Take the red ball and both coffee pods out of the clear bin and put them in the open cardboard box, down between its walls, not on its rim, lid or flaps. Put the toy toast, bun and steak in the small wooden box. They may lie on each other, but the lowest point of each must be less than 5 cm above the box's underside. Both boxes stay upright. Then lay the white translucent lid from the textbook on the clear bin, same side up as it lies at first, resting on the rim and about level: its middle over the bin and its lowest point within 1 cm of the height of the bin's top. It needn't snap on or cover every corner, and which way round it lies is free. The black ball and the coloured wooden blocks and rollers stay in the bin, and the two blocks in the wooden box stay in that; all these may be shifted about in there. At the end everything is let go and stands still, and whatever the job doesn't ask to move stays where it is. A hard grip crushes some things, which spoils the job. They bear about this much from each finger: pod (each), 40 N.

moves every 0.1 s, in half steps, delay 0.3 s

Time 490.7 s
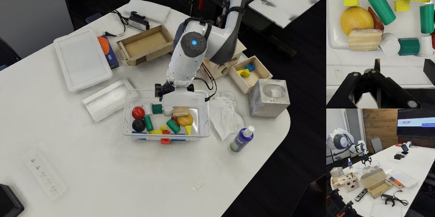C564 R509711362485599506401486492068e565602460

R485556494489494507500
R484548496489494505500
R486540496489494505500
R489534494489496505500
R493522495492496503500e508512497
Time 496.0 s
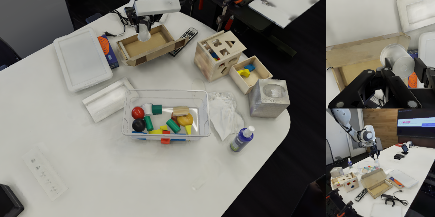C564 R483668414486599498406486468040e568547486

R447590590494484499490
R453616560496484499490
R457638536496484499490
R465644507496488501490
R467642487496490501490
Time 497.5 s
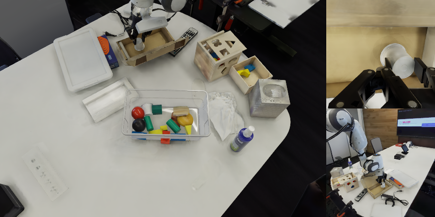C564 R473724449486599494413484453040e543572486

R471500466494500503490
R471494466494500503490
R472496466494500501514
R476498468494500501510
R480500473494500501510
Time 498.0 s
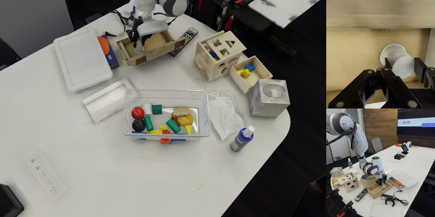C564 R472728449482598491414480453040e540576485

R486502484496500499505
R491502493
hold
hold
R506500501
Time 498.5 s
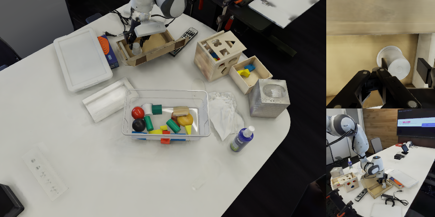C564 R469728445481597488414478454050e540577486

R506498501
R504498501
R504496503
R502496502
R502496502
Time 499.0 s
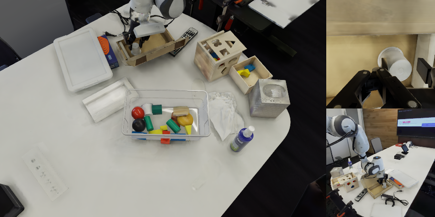C564 R469729444482598488414478454050e539578486

R502496502
R502496502
R502496502
R502496502
R502496502
R502496502
R502496502
R502496502
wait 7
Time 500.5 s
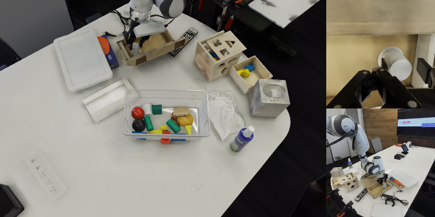C564 R469728444482598488414478454050e539577486

hold
R498464502
R495428505
R500380502502502498500
R506344497503506494500
R531330466503512490506
R553330439504518488506
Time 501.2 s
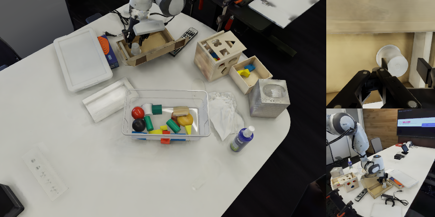C564 R468724445482598488414478454050e541573487

R579368400504522488510
R594408374504524488505
R596460362506526487509
R589496357506528487500
R573510355506530489509
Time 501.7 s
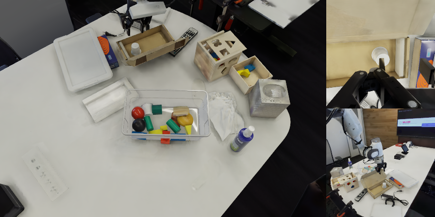C564 R474695434488599490410485459059e554555488

R562516349506530489505e529564421
R556518344506532489508
R557516336506532489500
R560518335504530488508
R560520335502528488500
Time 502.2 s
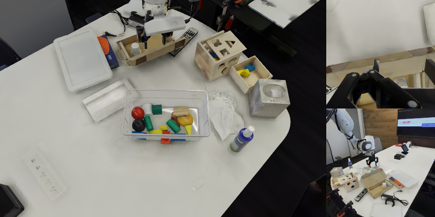C564 R496689410497600495404496471071e564555480

R554538344501526490506
R553556350501524490500
R549580364499522492500
R548598373499520492500
R544614389497518492505
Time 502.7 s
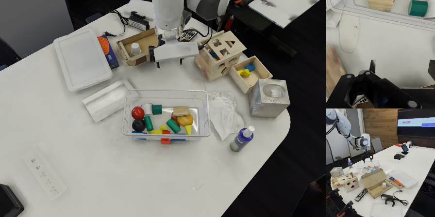C564 R510688385505600500401505485080e569566469

R538622400497518492505
R530620417497514494500
R524614429495510495500
R518584444494508497500
R512554455494508497500
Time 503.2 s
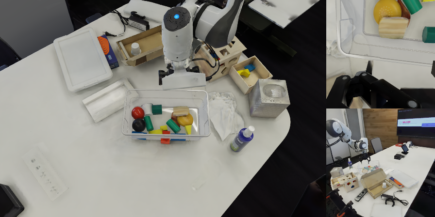C564 R519702369509600502401509493086e569585461

R509530465494508497500
R508516471495508495500
R507514477495508495500
R507518481495508495500
R506518485494506497500
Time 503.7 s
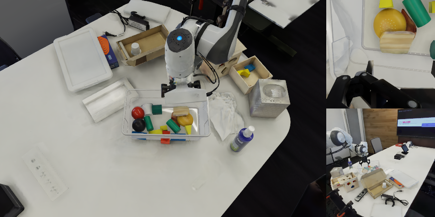C564 R521712364508600501401509494086e568599459

R506514487
R504506488
R499498490
R499496492
R499496496
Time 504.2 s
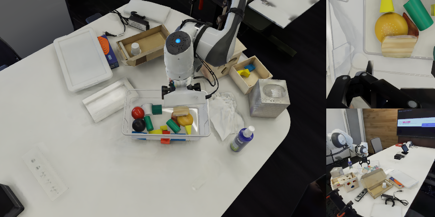C564 R522715362511599500401511497086e568602459

hold
hold
R501500504
R501500504
R501500506
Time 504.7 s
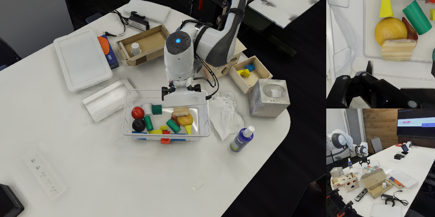C564 R521714361510599498401510497086e568603459

R501500506
R501500504
R501498504
R502496502
R502496502
R502496502
R502496502
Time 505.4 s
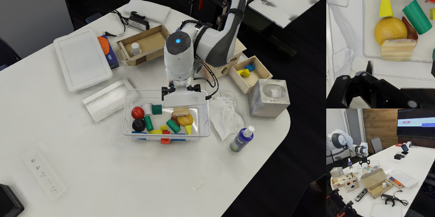C564 R521715361510599498401510498086e568603459

R502496502
R502496502
hold
hold
hold
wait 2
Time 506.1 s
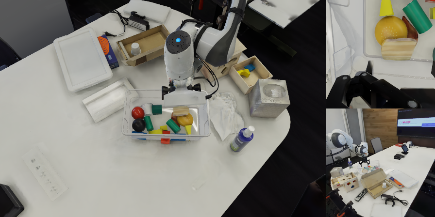C564 R521714361510599498401510498086e568602459

hold
R498530498498498502500
R498558498495498503500
R498576498493498505500
R500586498493498505500
R501584496491498505500
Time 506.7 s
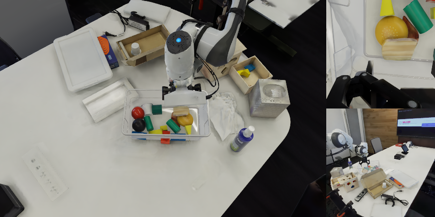C564 R522715361510599498401510498086e568602459

R501576494491498505500
R499562492491498505500
R499550492492498503500
R499542492492498501500
R499536492492498501500
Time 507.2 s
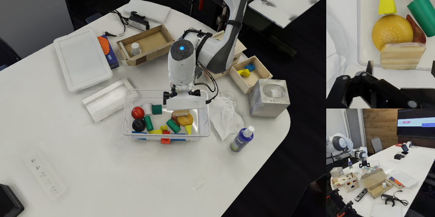C564 R522728362507600494400507497086e568608459

R499528492
R499520494
R499514494
R499510494
R499510494
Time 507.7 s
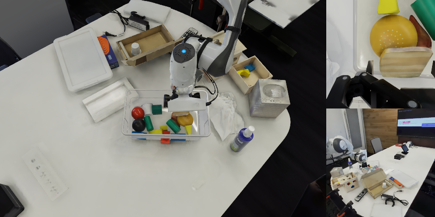C564 R522734362505599491400505496086e569611459

R499510496
R499510496498500498460
R497508495498500500460
R497506494500500500460
R495502493500500500460
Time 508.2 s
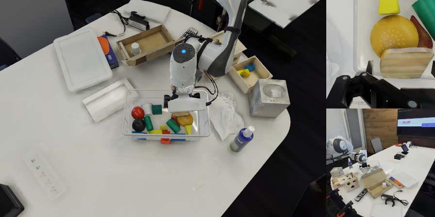C564 R522734362505599490400505496086e569611459

R497500495500500500460
R498502500500500500460
R502502502502500498460
R504502503
R504502503
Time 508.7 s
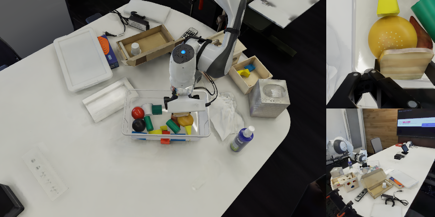C564 R522735361505599489400505496068e568613459

R504502503
R504502503
R504502503
R502502502
hold
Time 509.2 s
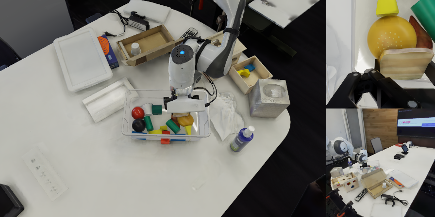C564 R522735361506599490400505496068e568614459

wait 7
R502478502
R502456502
R500422502
R498390502
R501348506502498500490
R504320515504494501490
R524304532506490501490
R540300548508486501490
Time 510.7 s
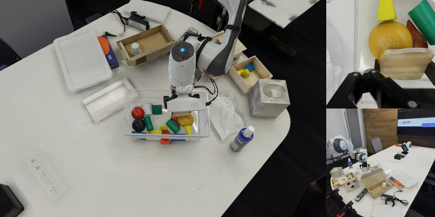C564 R522729359506599489400505496068e569608459

R569324570510484501490
R591350585510482503490
R611390600510482503490
R624418610510480503490
R633450616507480505490
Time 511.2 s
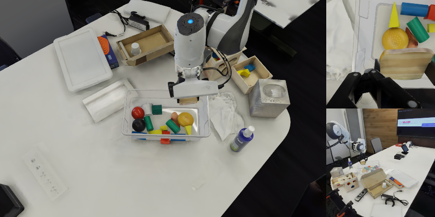C564 R528699357508599490401507490068e573584460

R637472618505478507490
R639492616503476506490
R640506613501476506490
R640508609501476506490
R637508604499476504490
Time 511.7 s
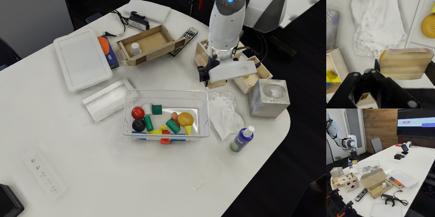C564 R554691371510600497403509479068e585563466

R637500600499478504490
R638492596497478504490
R635504592497480506490
R631518589497484506490
R597552570497488506490
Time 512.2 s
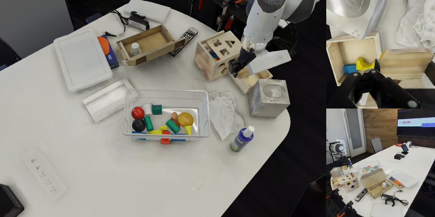C564 R584699388510599503407510465068e596555470

R563582551497490506490
R517592523495494503490
R488598502495498503490
R477590489490500503490
R479580477482500501490
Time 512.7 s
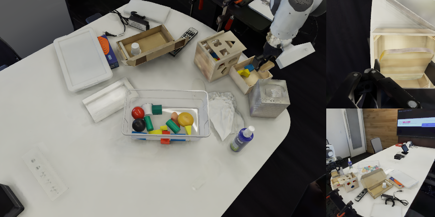C564 R608710402509599507412511454068e605555470

R486564474480498499490
R489552476480498499490
R489538476482498499490
R489530480482500499490
R486524488488500498490
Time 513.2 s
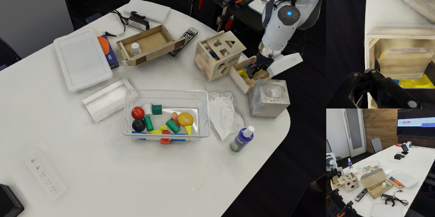C564 R607728404507600502412507453068e605566462

R483518494492500499490
R482512496494500499490
R482508496
R485504494494500501514
R485502492494500501507
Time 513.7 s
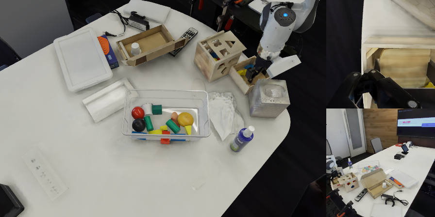C564 R608732402508600496412505453068e603570460

R485502494494500501507
R485500492
R489494490
R493490491
R499488494
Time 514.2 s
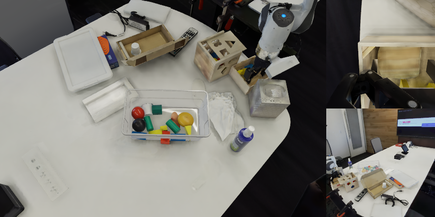C564 R607733403507600495412504453075e602571460

R503490496
R504490499
R502490500
R502492502
R499494504
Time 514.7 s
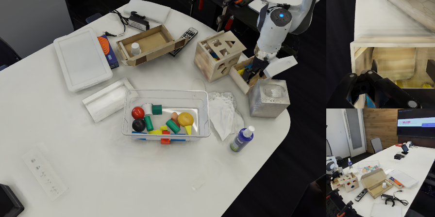C564 R606734401507600493412503453075e602572459

R499496506
R499498508
R499498508
R499498508
R499498504
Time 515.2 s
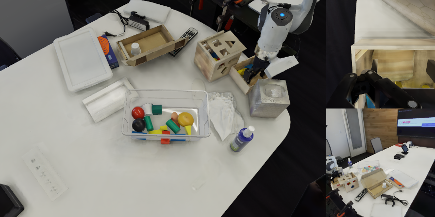C564 R606733401507599492412503453075e602572459

hold
hold
hold
hold
hold
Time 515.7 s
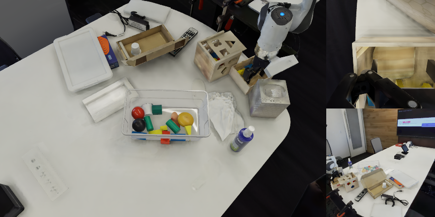C564 R606732402507599493412503453075e602570460

R506462503
R509424505
R496372497502498500500
R481332491502496500500
R430348464502494502500
R383380443501492504500
R351432427501490504500
R336476416501490504500
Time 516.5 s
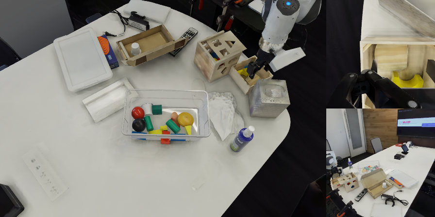C564 R605717399509599494412505452075e600561466

R336500404501488504500
R343508397501486506500
R352512392501486506500
R358512391501486506500
R367510397501488506504
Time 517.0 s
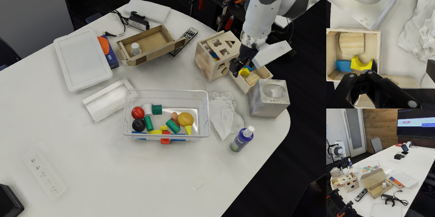C564 R579700388510599495415506448075e591554471

R372510401503488506500
R382518409503490508505
R387526413503490508500
R398544419501492508500
R405558426501492508500
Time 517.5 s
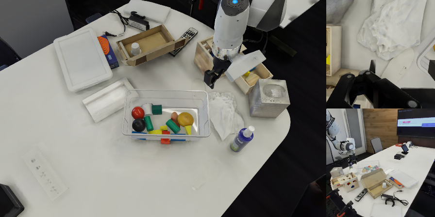C564 R555696373511599495418506443079e580563467

R414574433503492508500
R422584439503492508500
R433592444503494508500
R440596449501496510500
R452596455501496510500
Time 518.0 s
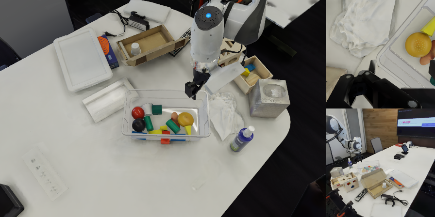C564 R540698363511599496420506440081e573576462

R459594462501496510500
R470572470501496510500
R479554477501496510500
R486536484503496508500
R491526489503496508500
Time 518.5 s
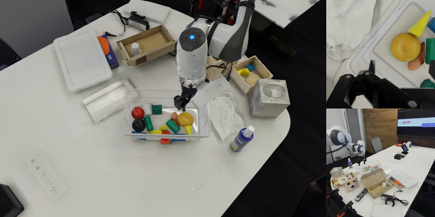C564 R530710356511599496421507439081e569596459

R493524493503498508500
R492526497503498510500
R494526497503498508500
R498518498501500506500
R501508496
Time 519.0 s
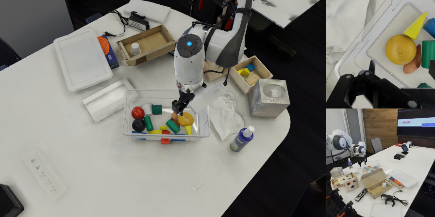C564 R528713354510599496422506438081e568604459

hold
R499494496
R498494498
hold
hold
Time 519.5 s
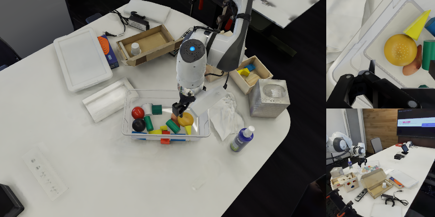C564 R528716354508600497422504437081e569608458

R501500504
hold
hold
hold
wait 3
R500496500
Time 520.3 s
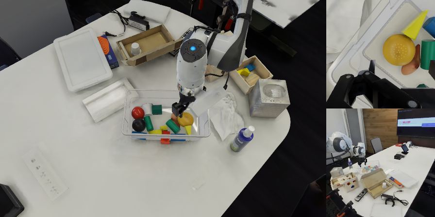C564 R528716354507600497422504438081e569608458

R500494500
R500494500
hold
hold
hold
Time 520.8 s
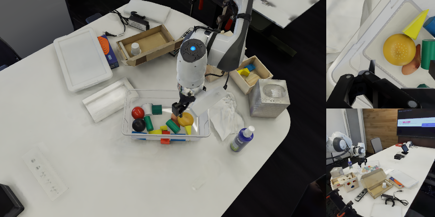C564 R528716354507600497422504438081e569608458

hold
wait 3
R501530496494496501500
R499558492490494503500
R499576492487492504500
R499584490485490504500
